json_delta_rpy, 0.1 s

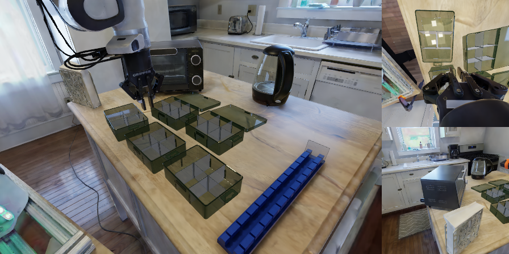R 417 -140 108, 0 -5 -100, 90 -43 2, 22. Camera 9 -560 384, 71 45 -54, 52 -85 -4

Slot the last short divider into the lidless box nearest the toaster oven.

{"arm": {"position": {"x": 2.5, "y": -10.9, "z": -0.6}}}
